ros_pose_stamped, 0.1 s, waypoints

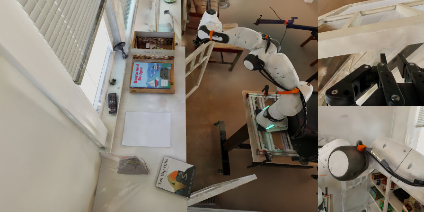R 536 -606 -114, 10 -9 -99, 75 66 1, 23. Camera 763 595 1024, 4 -46 -89, -100 -9 1
pose: {position: {x: 0.5357, y: -0.6062, z: -0.1137}, orientation: {x: 0.409, y: 0.910, z: -0.019, w: 0.061}}
gripper: {position: 0.0225}

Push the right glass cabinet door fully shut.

pose: {position: {x: 0.5452, y: -0.6091, z: -0.1187}, orientation: {x: 0.404, y: 0.912, z: -0.019, w: 0.070}}
gripper: {position: 0.0222}
